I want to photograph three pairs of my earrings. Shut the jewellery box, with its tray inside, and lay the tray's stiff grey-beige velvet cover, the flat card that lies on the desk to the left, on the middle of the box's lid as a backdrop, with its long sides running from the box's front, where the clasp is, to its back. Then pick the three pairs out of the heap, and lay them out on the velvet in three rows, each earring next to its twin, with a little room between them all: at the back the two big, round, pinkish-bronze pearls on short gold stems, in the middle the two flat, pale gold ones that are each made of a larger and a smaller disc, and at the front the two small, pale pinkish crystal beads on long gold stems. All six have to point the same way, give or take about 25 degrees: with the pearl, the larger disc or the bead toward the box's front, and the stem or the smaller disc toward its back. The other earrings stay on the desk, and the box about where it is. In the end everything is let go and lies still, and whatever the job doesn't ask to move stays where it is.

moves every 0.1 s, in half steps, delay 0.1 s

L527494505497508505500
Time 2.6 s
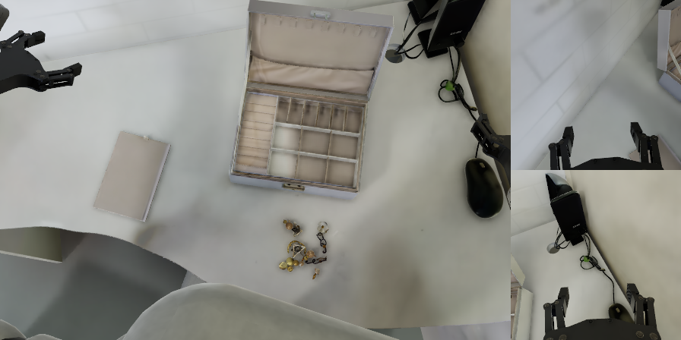C576 R593675310517557581598502479072e574666183 L427675341554557562575501434072e398654224

L555486510496516509500
L587474517495528515500
L606470520494534520500
L612468521496536521500
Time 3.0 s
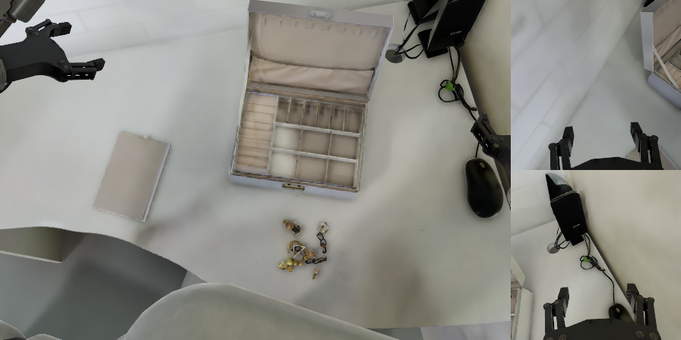C576 R593675310517557581598502479072e574666183 L440673343556564552566503425072e393651233

L612470521498536521500
L610474521500536520495e481434620
L606478522500534522495e497432621
L600486523503532524495
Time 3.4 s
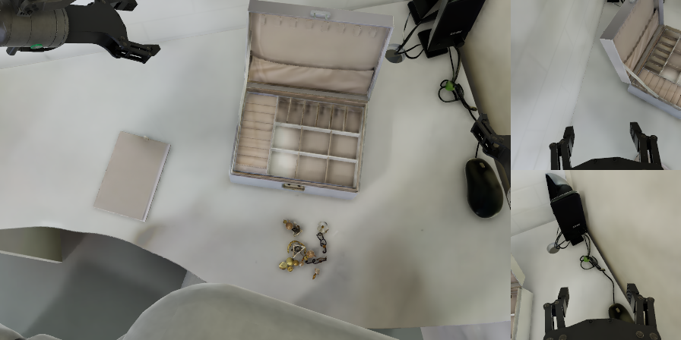C576 R593675310517557581598502479072e574666183 L463668347558574535543509410070e389640256

L603486525504534522500
L602492523506534519500
L604494522508534519500
L606498520507534517500e570470588
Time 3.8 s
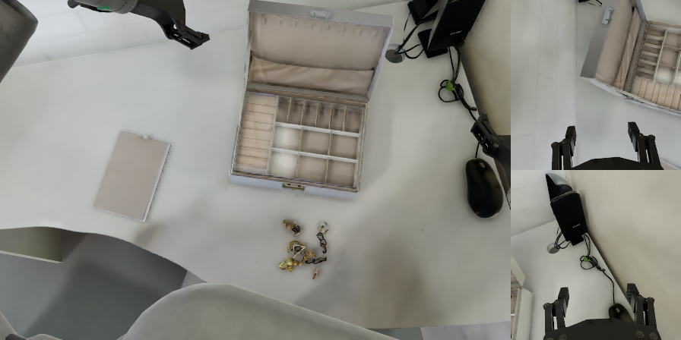C576 R593675310517557581598502479072e574666183 L483667351552582524519517403067e398633278

L604498522509534516500e573462579
L598500523512532518500
L600500521511532516500
L561500510506520509500
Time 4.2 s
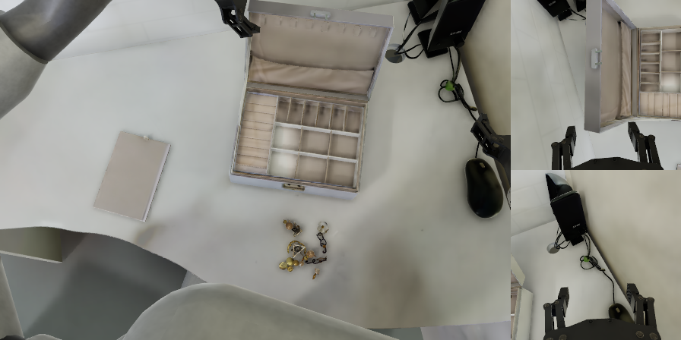C576 R593675310517557581598502479072e574666183 L504668355547587518492524403067e412628293

L519498504503506504500e513484512
L499500504e495488503
L496500503
hold
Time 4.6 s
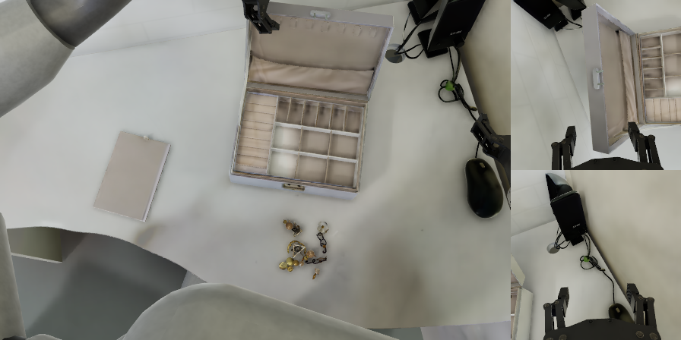C576 R593675310517557581598502479072e574666183 L509668356545588517486526404067e418626297

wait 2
L503516505
L508532511500498500500
L516556511
L521568514498498500500e521512504
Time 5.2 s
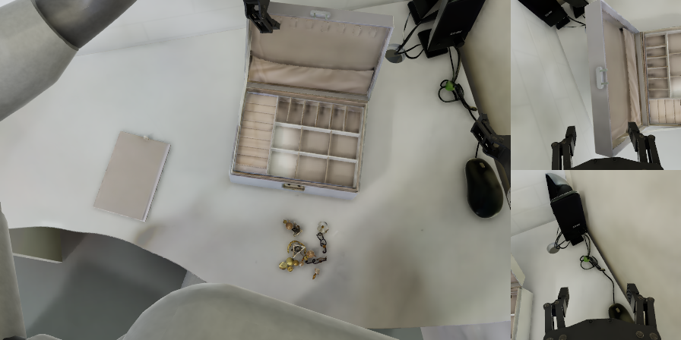C576 R593675310517557581598502479072e574666183 L510671358545587518487527404067e419627297

L516558501500498500492e508510498
L510538488504498501492
L504512456506500499489
L496494438510502498493
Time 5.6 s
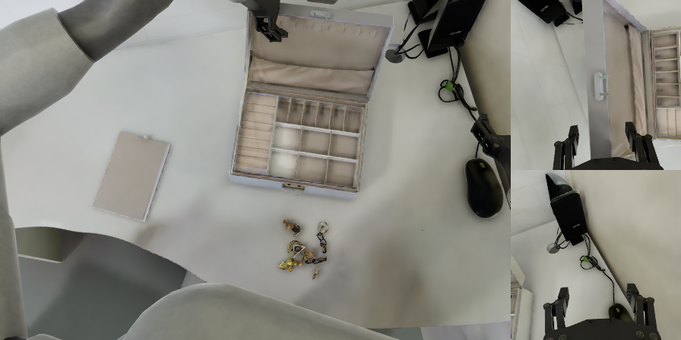C576 R593675310517557581598502479072e574666183 L513681358545587521489529405058e420629296

L494488430514502497495
L493496422516502499500
L496504438510502500500
L495512436508502500500
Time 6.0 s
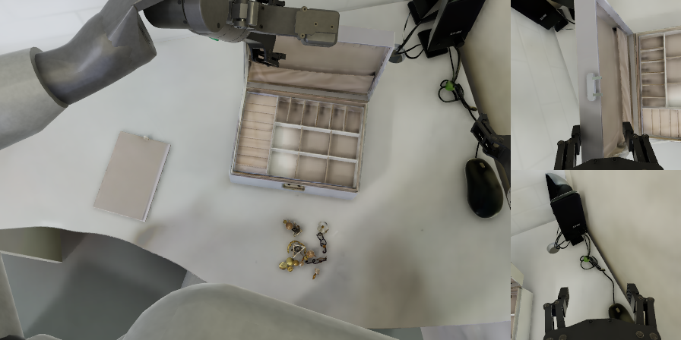C576 R593675310517557581598502479072e574666183 L512678346546583531490539409053e411632290

L493510434516500497500
L493512434514502497500
L493522432512502500500
L493524432516502499500
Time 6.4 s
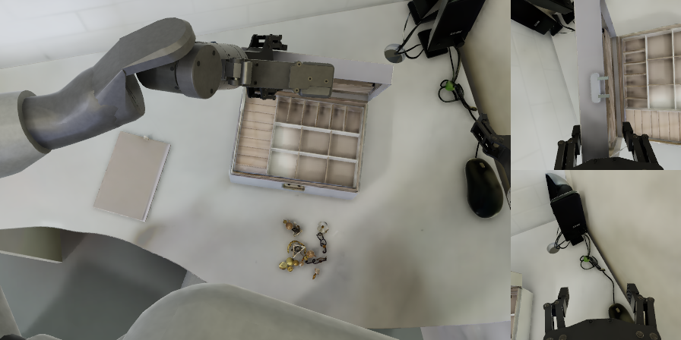C576 R593675310517557581598502479072e574666183 L510680334547579539490549413053e405636283

L495526432514502499500
L493536432512502500500
L493542432514502497500
L492542438508502498500
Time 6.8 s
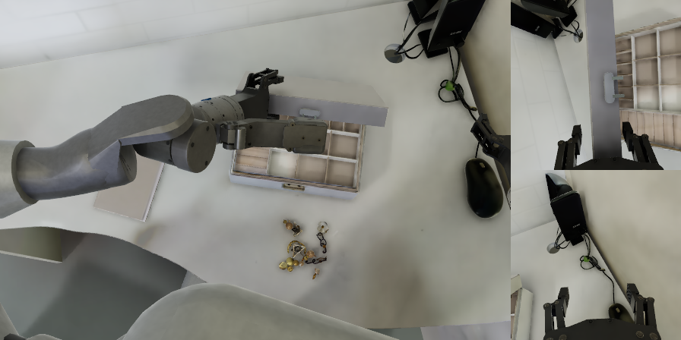C576 R593675310517557581598502479072e574666183 L509684323548572549491560421053e400640275

L495544442508502500500
L495548446514500499500e490532447
L497542452e493528454
L497544456502502498500
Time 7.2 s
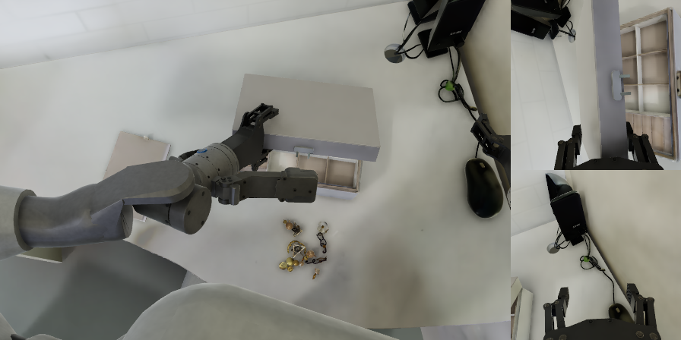C576 R593675310517557581598502479072e574666183 L507693313549567556491567427053e397644267

L500540469508500498500
L497538472
L500532480500500500507
L502530489504500497507
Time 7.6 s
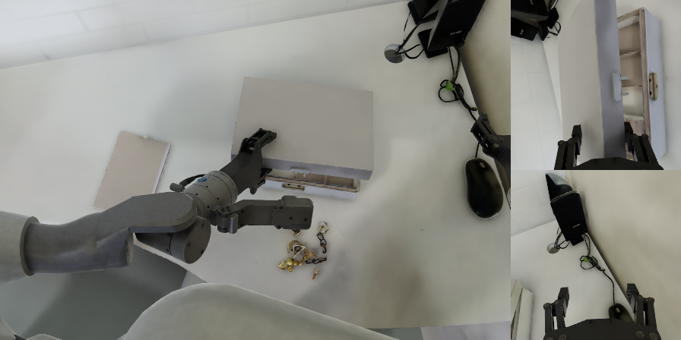C576 R593675310517557581598502479072e574666183 L507700308549565558491570429054e397647261

L500530488502502500505
L499516484
L498506482e499510476
L500506480e499512474
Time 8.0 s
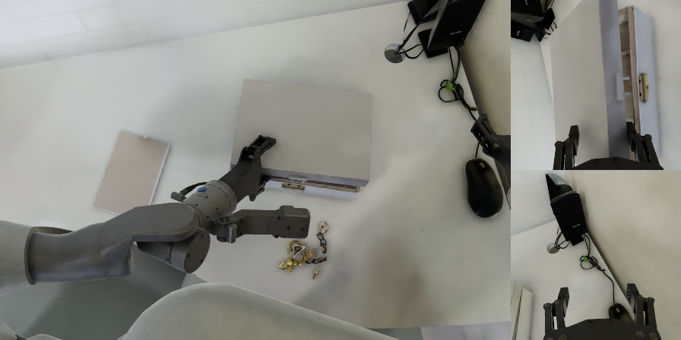C576 R593675310517557581598502479072e574666183 L506704306550564559491571430059e396649259

L501504485
L502498489
L502496489
L502496487
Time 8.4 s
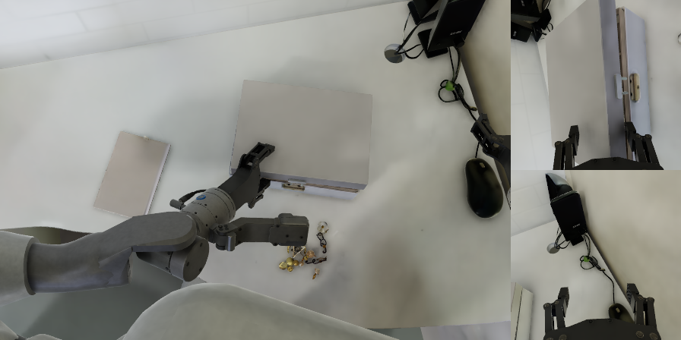C576 R593675310517557581598502479072e574666183 L506705304550564558491571430059e396650256

L501498485
L501500485
L500500488
L500500492e501506485
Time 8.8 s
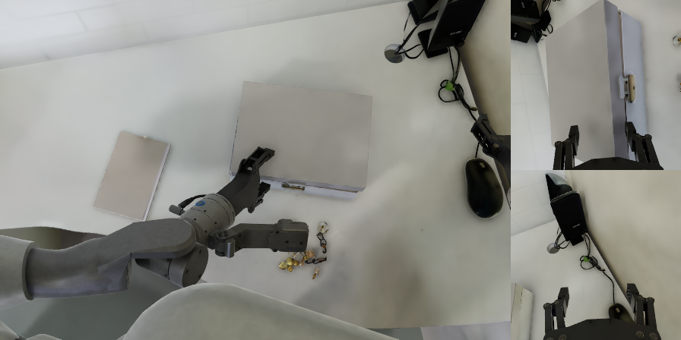C576 R593675310517557581598502479072e574666183 L506705302550564558491571430059e396650255

L501500496e501506485
L501500496
hold
hold
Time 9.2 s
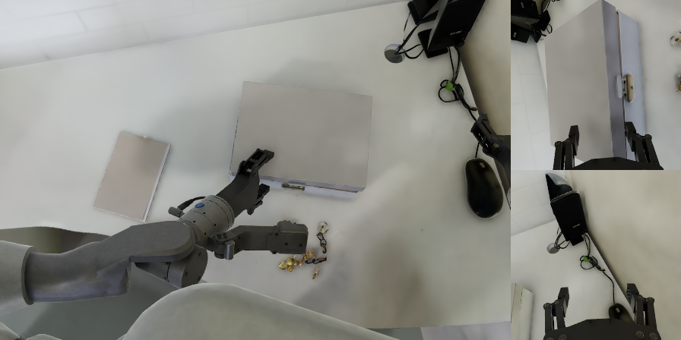C576 R593675310517557581598502479072e574666183 L506705301550564558491571430059e396650254

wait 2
L489492496492500510500
L475482495483500520500
L462462503477500527494
L452456505472500532494
L442460526473498530491e506472552
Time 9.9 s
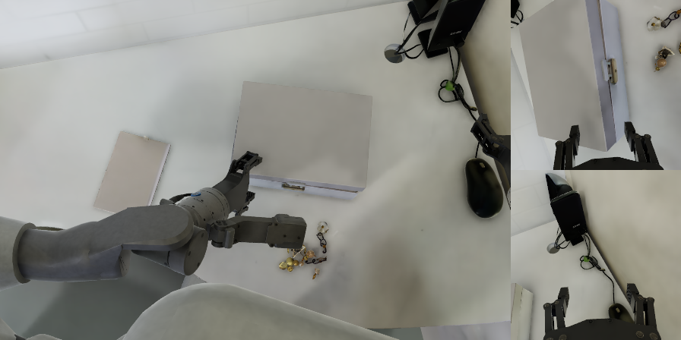C576 R593675310517557581598502479072e574666183 L499702298537581546480555419056e396646262

L426472537470494532494
L417494563477494527492
L417516586485494517495e473452516
L413532585487494515494
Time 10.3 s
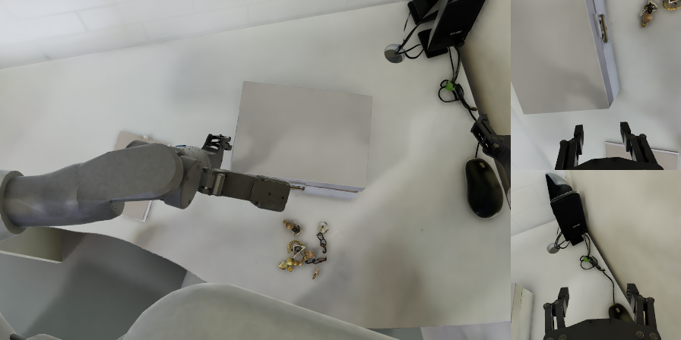C576 R593675310517557581598502479072e574666183 L485700305520594528472533410047e396640270

L413534586491494514500
L414536582489494514493
L414538578487494515495
L420540571490494512495
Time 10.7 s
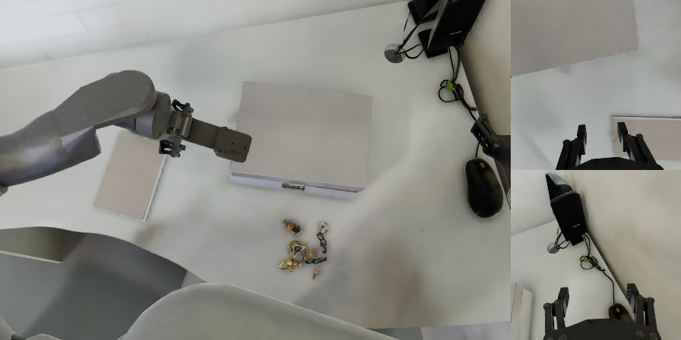C576 R593675310517557581598502479072e574666183 L468708320510598518471520406039e392634271

L424544560492494510500e499482515
L433552542495494505500e495482507
L438554535
L462534514
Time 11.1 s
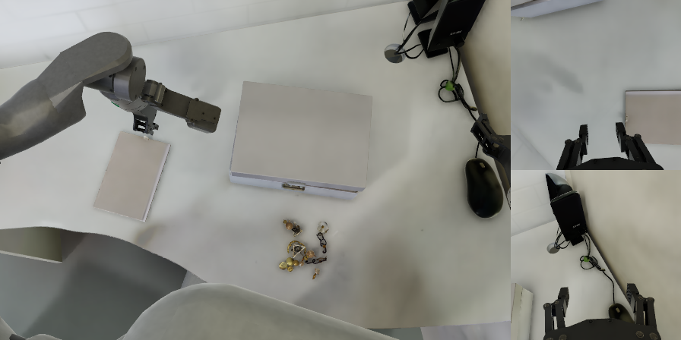C576 R593675310517557581598502479072e574666183 L455718331505599514473515405036e392632273

L482514502
L496502501
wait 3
L498512500
L498524500
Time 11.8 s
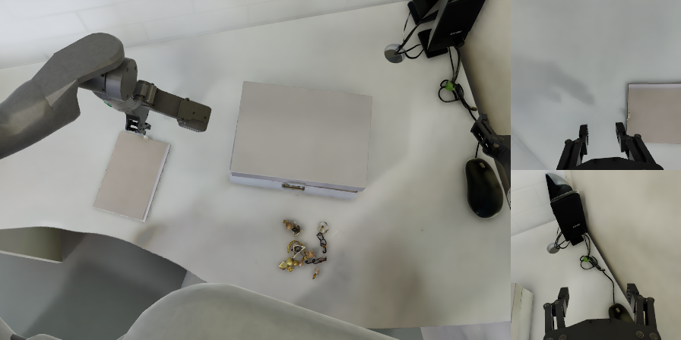C576 R593675310517557581598502479072e574666183 L452721332504599514474514405036e392632272

L500530500500502500500
L498530500
L500526500
L500524498
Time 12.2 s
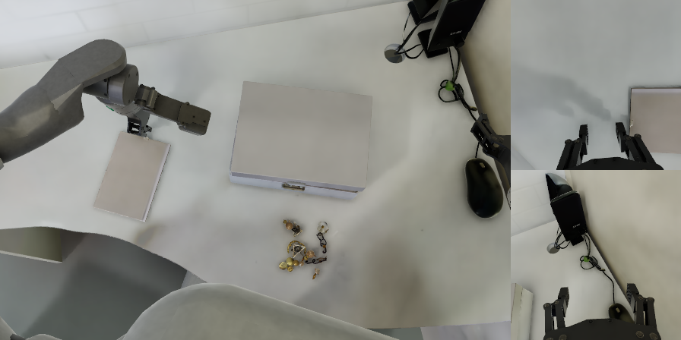C576 R593675310517557581598502479072e574666183 L451727332504599514473515405036e393634272

L497512484
L492504471
L486502452
L484502442
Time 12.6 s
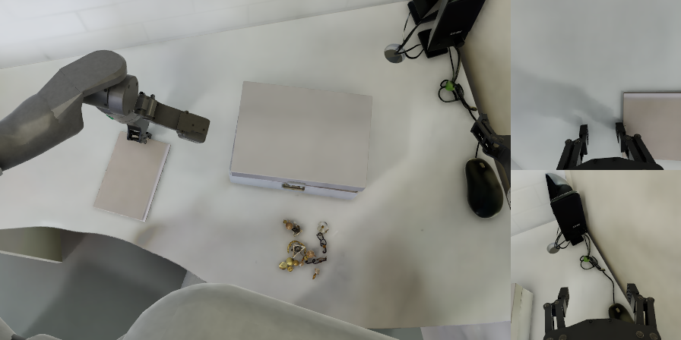C576 R593675310517557581598502479072e574666183 L450729329505599514473515405036e392634270

L488502460
L491502465
L490502461
L488502460
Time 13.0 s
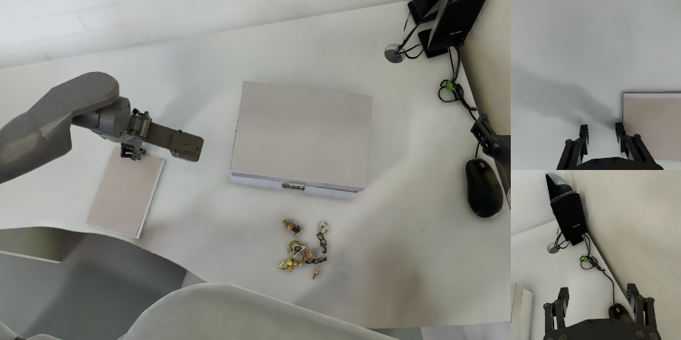C576 R593675310517557581598502479072e574666183 L448729321505599515473515405035e388630267

L493502473
L493502477
L493502477
L493502477
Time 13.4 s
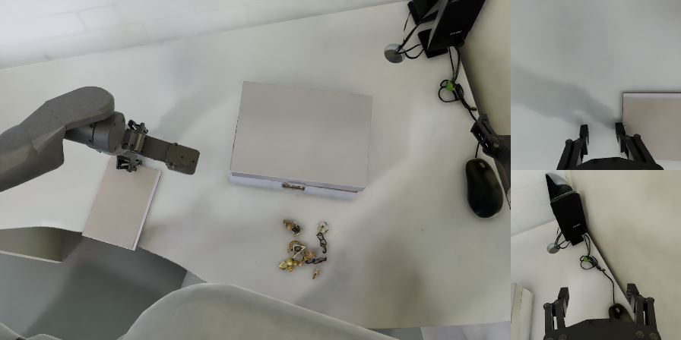C576 R593675310517557581598502479072e574666183 L447729316505599515473515405035e386628265

L496502480
L497502482
L497502484
L495502485
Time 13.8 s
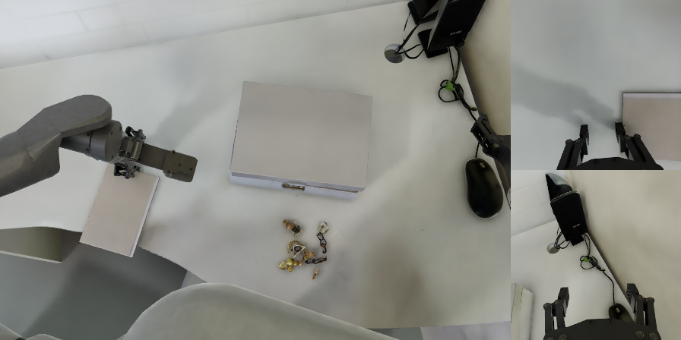C576 R593675310517557581598502479072e574666183 L446729313505599515473515405035e384626264

L495502483
L495502485
L498502490
L499502494
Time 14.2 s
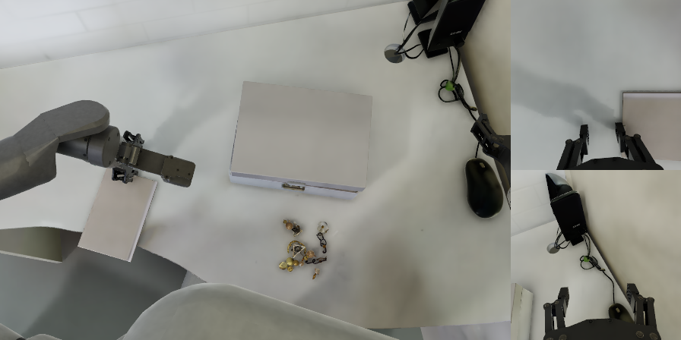C576 R593675310517557581598502479072e574666183 L445729311505599515473515405035e384625264

L499502494
L499502494
L499502494
L499502494
L499502496
L499502496
L499502496
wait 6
L502486502
L503468505
L496454493515508493500
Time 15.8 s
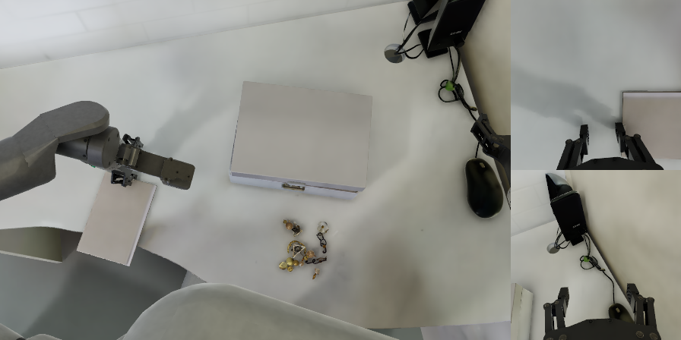C576 R593675310517557581598502479072e574666183 L445728309504599512473513405035e383623263

L490450471527516484500
L476470429529522482500
L469482414533524479500
L463490395532524475500
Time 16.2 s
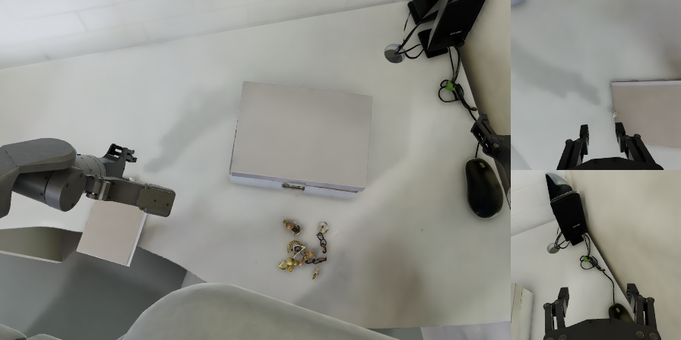C576 R593675310517557581598502479072e574666183 L443720303519593531466536413035e378604260

L462490389531524471500e513432516
L461490387531524469500
L457492386528522468500
L459500394524518469505
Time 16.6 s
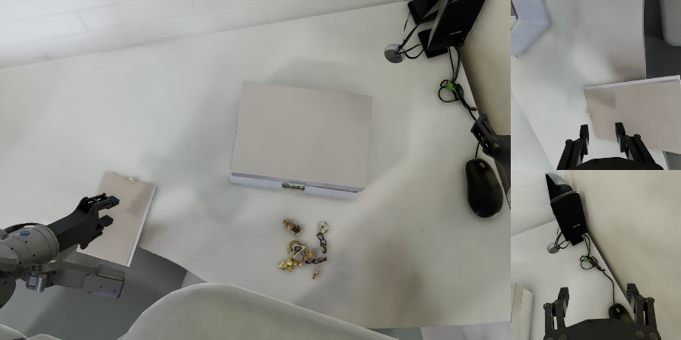C576 R593675310517557581598502479072e574666183 L438716284545575548464565433035e379593262

L464502401524518467505
L473524424523518463500
L477548443521516463500
L487562474520514467500
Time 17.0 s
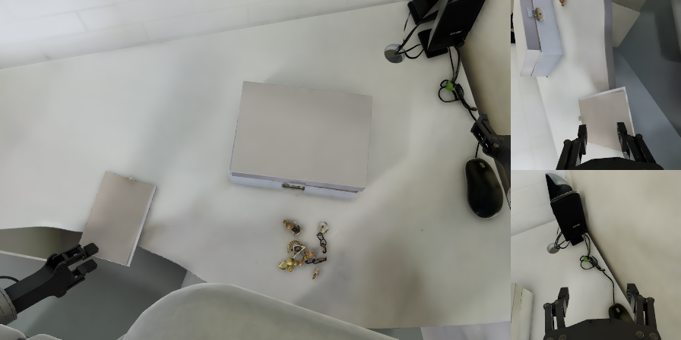C576 R593675310517557581598502479072e574666183 L432718266570550552477584451039e377609256

L494570491517512472500
L500540510511506484500
L500514512505500497500e504520481
L502498510e498500488
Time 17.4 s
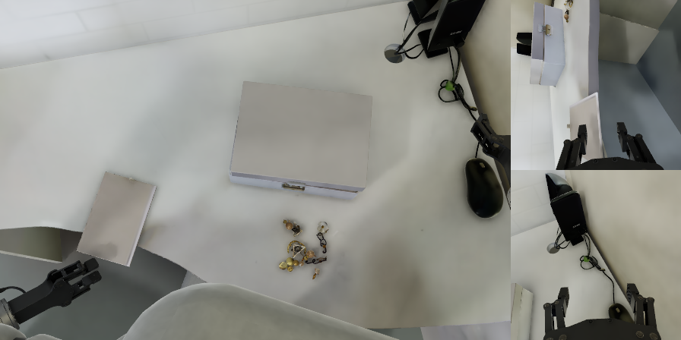C576 R593675310517557581598502479072e574666183 L431728263579534550487590459039e379628246

L503498504
L505498503
L505498505
L503498505
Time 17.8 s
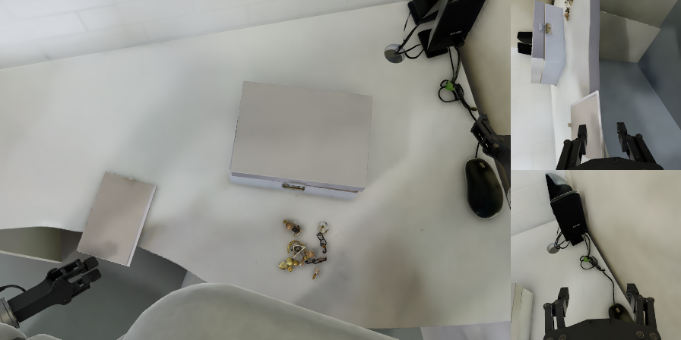C576 R593675310517557581598502479072e574666183 L431728263579534551487590459039e379627245

L503498504
hold
hold
hold
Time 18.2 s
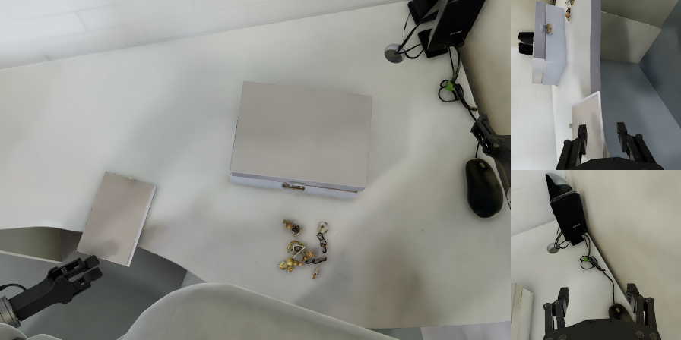C576 R593675310517557581598502479072e574666183 L431728264579533551488591460039e379628245

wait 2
L505506515500500500496
L510512531
L512514540500500500492
L512514540500500500494
L512508528502500500466
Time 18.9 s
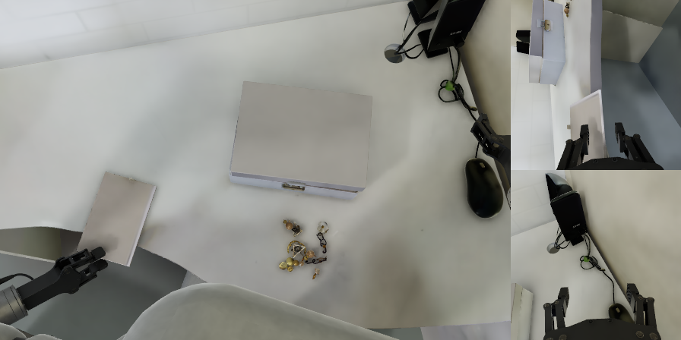C576 R593675310517557581598502479072e574666183 L433730269579534550488590459033e379629246

L509502516502500500469e500502488
L504502507500500500483e497500486
L498506498498498502488
L498490498498500502488
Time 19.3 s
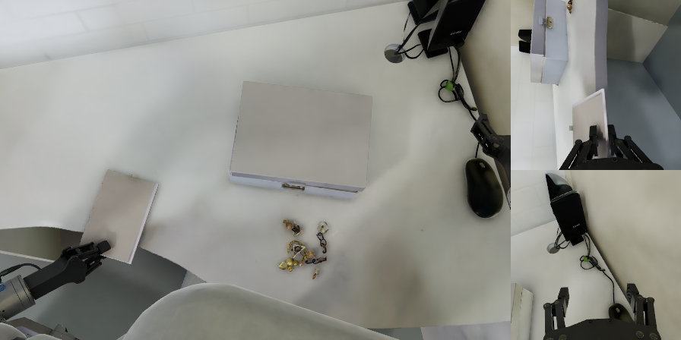C576 R593675310517557581598502479072e574666183 L435730272580532551489591461013e379629245

L498476502498500502488
L497458507
L498446509498500500490
L500442508498500500491
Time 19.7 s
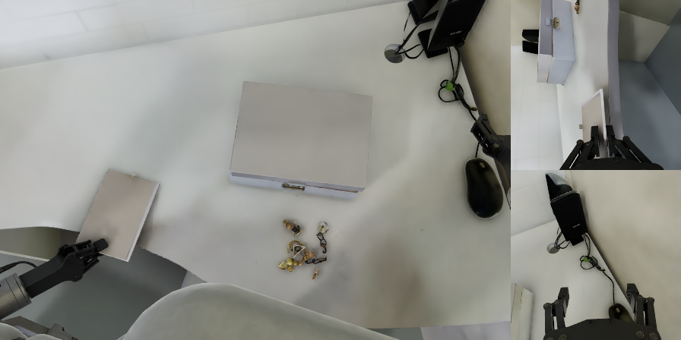C576 R593675310517557581598502479072e574666183 L435723273580532551488591460008e378623248

L499442506498500500494
L501442506
L501440506
L501464504
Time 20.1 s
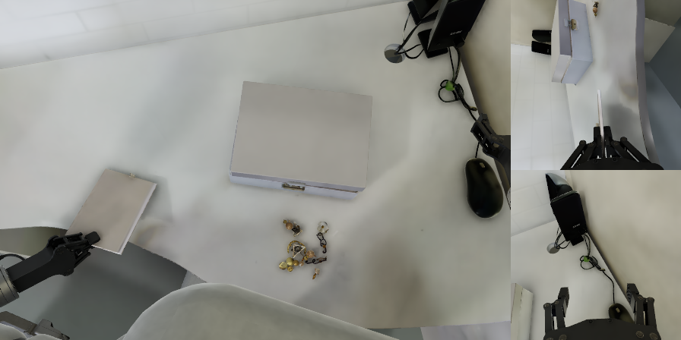C576 R593675310517557581598502479072e574666183 L436711275580533551489591460004e376612253

L498490500
hold
hold
hold
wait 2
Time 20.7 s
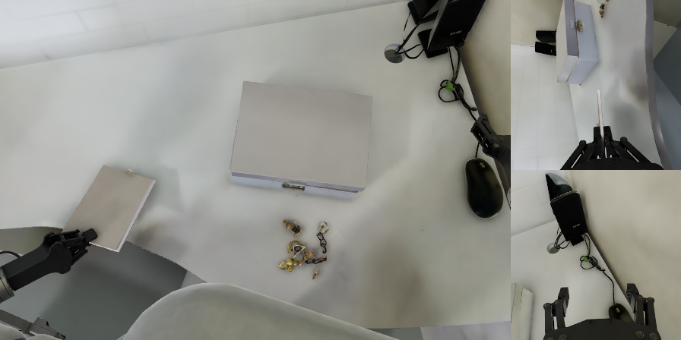C576 R593675310517557581598502479072e574666183 L436708276580533551488591460003e377608256

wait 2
L521490514502498500497
L545478530504498499497
L571460551508498498497
L586452565510496498497
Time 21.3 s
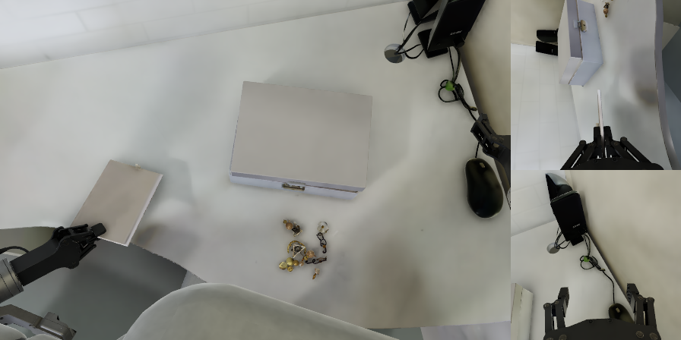C576 R593675310517557581598502479072e574666183 L441706279579533552488591460004e377607257

L595448567511496496497
L596448565511496494497
L598450562509496494497
L601452557507494496497
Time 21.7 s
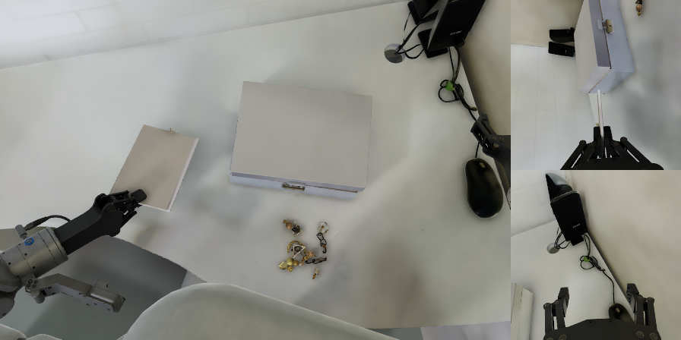C576 R593675310517557581598502479072e574666183 L460697291577529556490593465004e377605258

L606456550504494497497
L611460543501496496497
L613464537501496496497
L614468530499494496497
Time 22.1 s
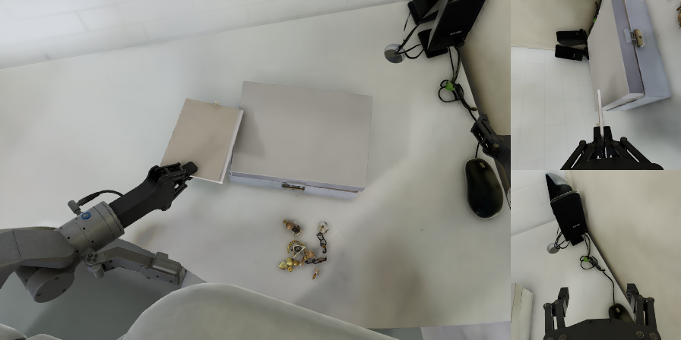C576 R593675310517557581598502479072e574666183 L481691300575529559491593465004e378613256

L615472524497494496497
L616474522495494497497e539620468
L616474520495494497497e556624473
L614474522495494495497
